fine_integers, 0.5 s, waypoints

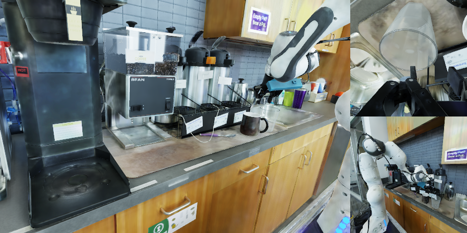R 458 -329 159, 34 -38 -86, 57 81 -13, 48. Camera -32 623 345, 75 -60 -29, -61 -79 6
45836,-32862,15872,7617,25538,-3817,4799

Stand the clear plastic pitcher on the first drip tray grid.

46459,-33122,11058,7602,25460,-3864,4771
